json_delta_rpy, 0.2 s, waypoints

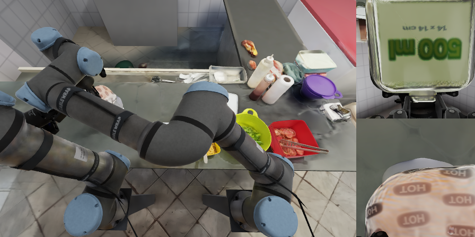R 466 392 194, 0 0 -100, -76 -65 0, 73. L 412 457 269, 64 -77 2, 77 64 0, 35. Camera 67 1 762, 46 1 -89, 1 -100 0

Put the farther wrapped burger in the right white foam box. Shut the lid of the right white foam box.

{"right": {"position": {"x": -1.3, "y": 1.7, "z": -63.2}, "rotation": {"roll": 0.3, "pitch": 0.0, "yaw": -0.1}}, "left": {"position": {"x": 0.2, "y": 0.2, "z": -0.2}, "rotation": {"roll": 0.1, "pitch": 0.1, "yaw": 0.0}}}
